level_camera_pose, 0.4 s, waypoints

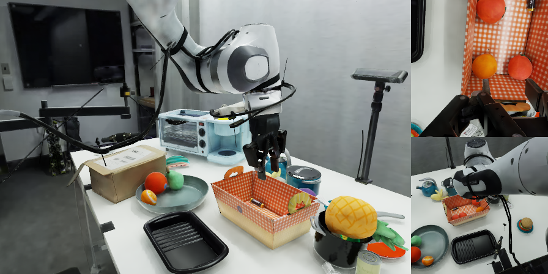R 150 272 656, 11 99 6, 76 -13 63, 48. Camera 457, -1 26 97, 100 3 0
R537568414511599506576487563048

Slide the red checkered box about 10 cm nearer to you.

R516576419514599509582483554048
